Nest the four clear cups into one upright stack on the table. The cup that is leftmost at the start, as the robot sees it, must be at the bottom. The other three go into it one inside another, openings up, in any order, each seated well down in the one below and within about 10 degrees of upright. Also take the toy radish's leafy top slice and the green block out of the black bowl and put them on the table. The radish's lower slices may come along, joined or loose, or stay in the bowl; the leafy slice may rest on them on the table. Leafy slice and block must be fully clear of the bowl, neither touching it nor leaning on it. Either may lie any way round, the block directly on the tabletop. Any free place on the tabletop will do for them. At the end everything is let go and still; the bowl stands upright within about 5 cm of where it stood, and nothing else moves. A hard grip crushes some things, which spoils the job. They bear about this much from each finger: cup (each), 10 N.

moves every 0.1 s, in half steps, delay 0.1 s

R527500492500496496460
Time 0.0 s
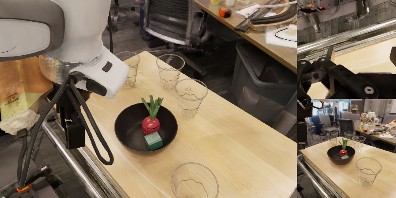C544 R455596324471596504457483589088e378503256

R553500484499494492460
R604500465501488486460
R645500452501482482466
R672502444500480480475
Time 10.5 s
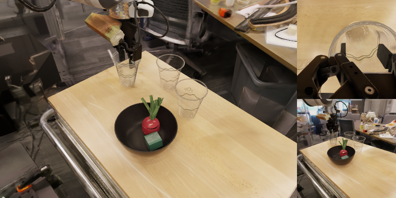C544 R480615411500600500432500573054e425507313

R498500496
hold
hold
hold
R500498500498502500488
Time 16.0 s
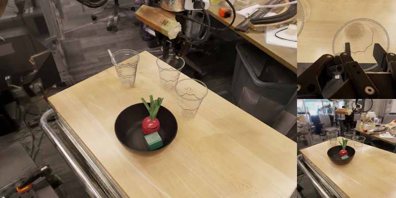C544 R516609406499600499432500573042e439516318

R504546506
R507544507502502498512
R509542511502502498512
R511536513502502498510
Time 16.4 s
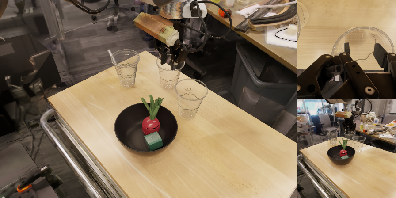C544 R514614404498600499432500573053e439517318

R513530513
R513522515
R513518515
R513516513
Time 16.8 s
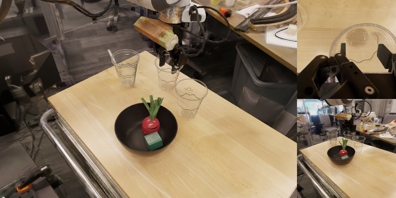C544 R514616405498600499432500574054e439517318

R513516513
R513516513
R511514511
R509512509
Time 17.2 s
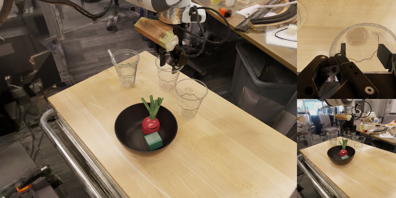C544 R515617405499600500433500574054e439517319

R506508505
R506506505
R504506504
R504506504
R504504504
R504504504
R504478504
R502452504
R498402502
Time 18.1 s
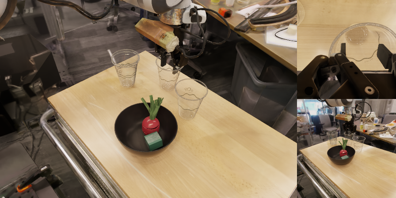C544 R516617406500600500433500574054e439518319

R492356499
R476324496
R459308495
R427340496
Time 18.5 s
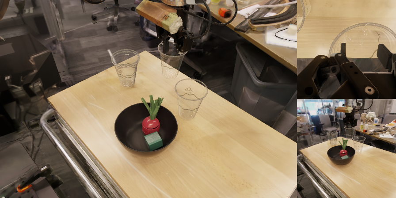C544 R516598408500600501433499574054e437515317

R402378498
R366428501
R340462501
R337484491
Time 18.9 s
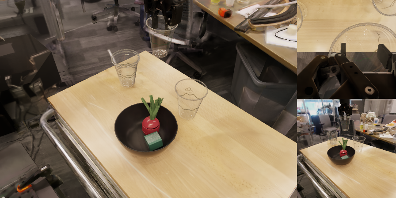C544 R502584412500600502433499574054e431510314

R346492482
R382494478
R414498473
R450494472
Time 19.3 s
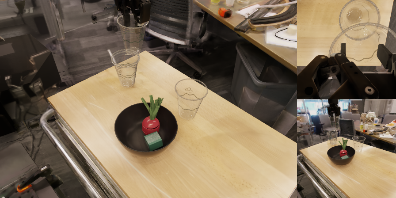C544 R483586414498600500432499574054e424506311

R472492472
R484488475
R488486479
R490484481
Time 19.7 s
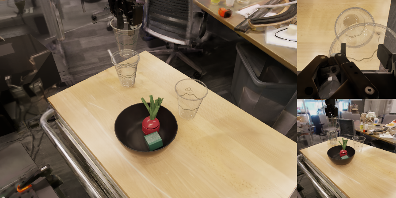C544 R481587413498600499433499574054e422505309

R490482481
R491482483
R493488487
R497494490
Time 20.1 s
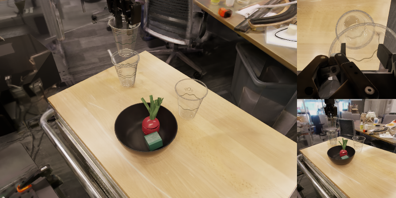C544 R479584411499600500433499574054e421504307

hold
R504504502
R504506504
R504504504
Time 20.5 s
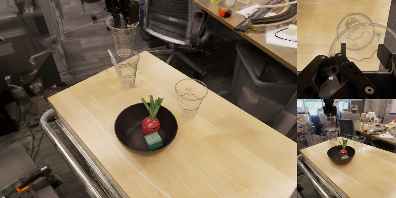C544 R479584410499600500433500574054e420503306

R504502506
R504502506
R504502506
R504502506
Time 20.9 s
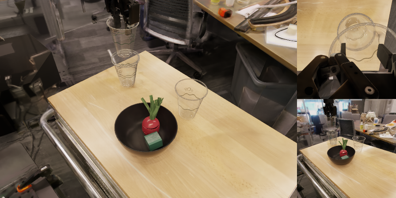C544 R479585410500600500433500574054e420503306

R502502506
R502500506
R502498506
R502496504
R502496504
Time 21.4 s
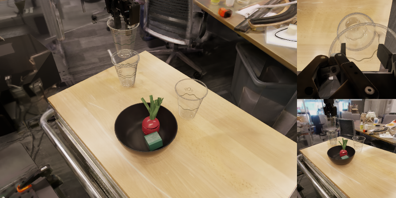C544 R479585410500600500433500574054e420503306

hold
hold
hold
hold
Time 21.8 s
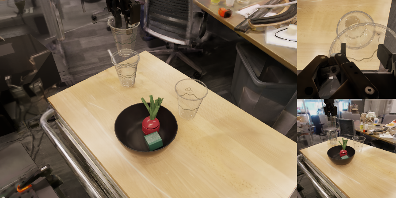C544 R480585411500600500433500574054e420504307

hold
R498500496
R498526496
R498554496
R498588496
R498614498
R498618496
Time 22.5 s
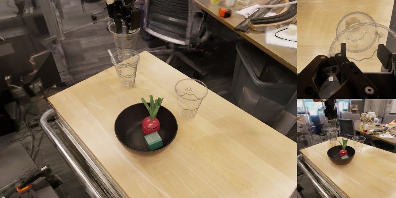C544 R480593411499600499433500574054e422505309

R498610494
R498590494
R498572494
R498552494
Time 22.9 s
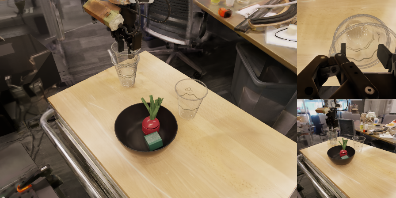C544 R480607411498600498432500574054e424507312

R497538492
R497522492
R497512492
R498506494
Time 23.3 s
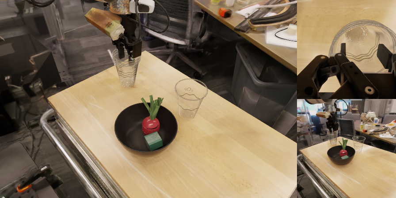C544 R480613411498600498432500574054e425507313

R498504494
R495504492
R495502492
R495502492
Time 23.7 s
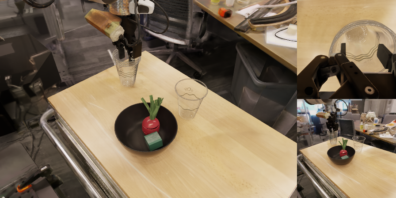C544 R480613411499600500433500574054e424507313

R495502492
R498502494
R500502494
hold
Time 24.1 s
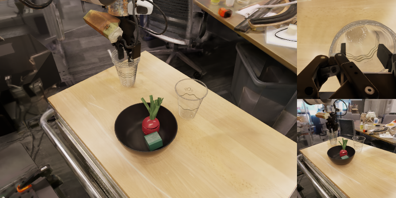C544 R479613411500600500433500574054e424507312

hold
hold
R500498498500500500488
R500496498500500500488
R500472500500500500490
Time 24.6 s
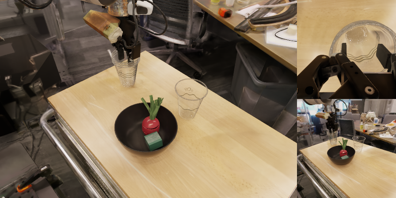C544 R479614410500600500433500574047e424506312

R500442504
R506410502
R514386495
R548400470
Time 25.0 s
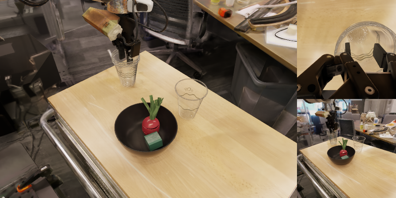C544 R480607409500600500433500574042e423505309

R580426447
R612460425
R631482411498496504500
R637492407500494504500
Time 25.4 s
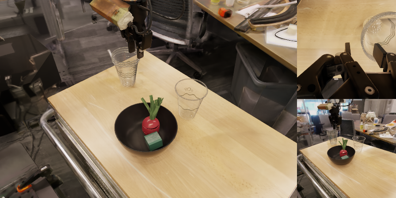C544 R491600400502600500434501575042e422503305

R635496411500494504500
R630502417502494506500
R628510423502494506500
R618520440502494506500
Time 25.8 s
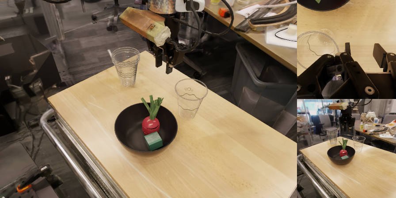C544 R514601380502600498434503575042e427504302

R607526457504494506500
R579532484504494506500
R558534503506494503500
R538522521506494503500
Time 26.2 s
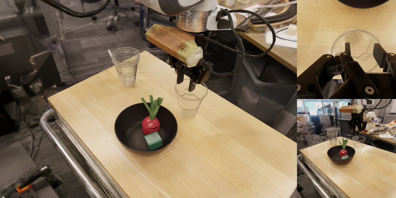C544 R526607370501600497434503575042e432506303

R524508528508494501500
R519496531508496501500
R517490531508496501500
R516488529508496501500
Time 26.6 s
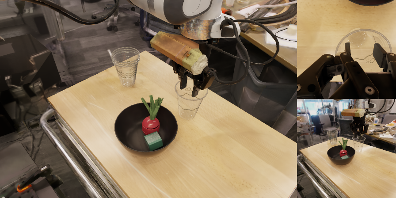C544 R527609370501600496434503575042e434507304

R516490529508496501500
R514492523506496502500
R511498515
R507502507
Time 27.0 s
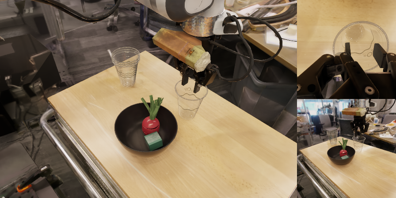C544 R529607372501600500433501574042e435508304

R500502504
hold
R496498498
R494496497
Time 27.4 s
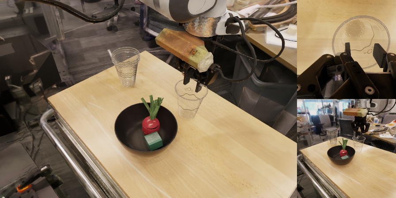C544 R530608374500600500432500573042e436509305

R496496496
R494498495
R494498495
R496498496
R496496496
R498496496
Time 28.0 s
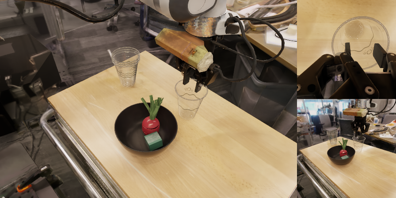C544 R529608374500600500432500573042e436509305

R498496498
R498496498
R498496498
hold
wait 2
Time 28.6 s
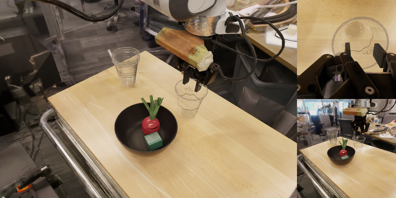C544 R529607373500600500432500573042e436508305

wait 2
R498518498
R498534498
R500546498
R504554502
R508552505502500498512
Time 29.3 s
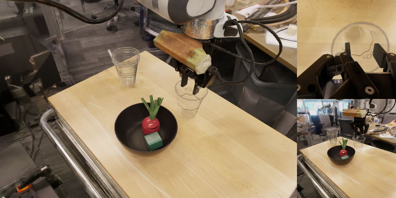C544 R528610372498600499432500573042e436509305

R511550507502500496512
R513540509504500496510
R513534509
R513524509
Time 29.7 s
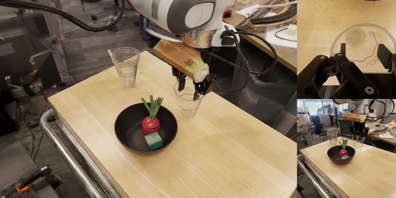C544 R528615372498600499432500573054e437510306

R511520509
R511518507
R511516507
R511516507
R511516507
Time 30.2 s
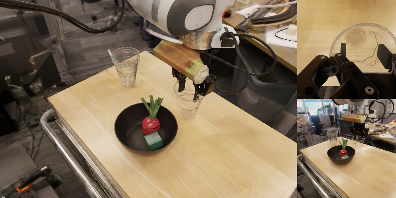C544 R528616372499600499432500573054e437510306

R509516507
R504512506
R502510504
R500506502
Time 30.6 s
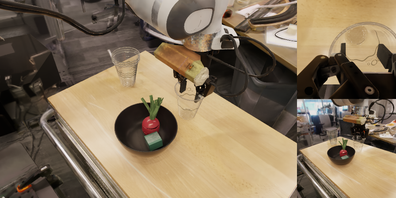C544 R529617373500600500432500574054e438510306

R500506502
R500504500
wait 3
R498476500
R498450502
R485404511
R470358521
R441330537
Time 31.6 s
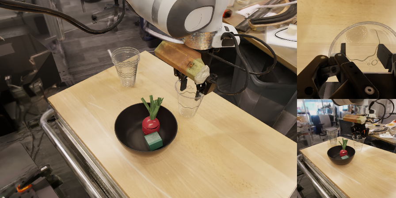C544 R529612375500600501431499573054e436509306

R416324549
R389346563496504500500
R371374573494504500500
R364404577494506500500
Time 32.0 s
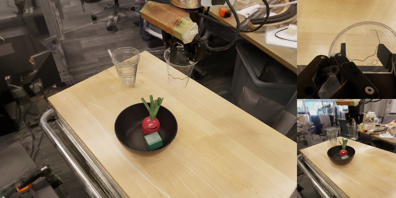C544 R516591386500600503431497572054e429505303

R362426579492506501500
R366442577492506499500
R370452575492506499500
R387460563492506497500
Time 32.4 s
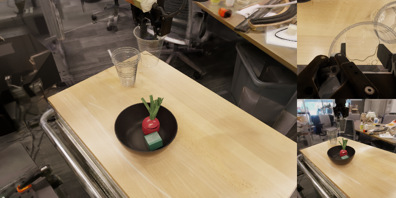C544 R494585402498600504431496572054e423503304

R402466552492506497500
R430476532492506495500
R453484516492506495500
R480486500492506495500
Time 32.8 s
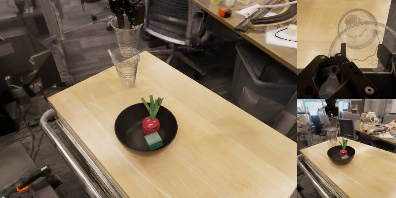C544 R481585411498600504431496572054e421503306

R495486490492506495500
R505484486492506495500
R505482486492506495500
R505480486494504495500
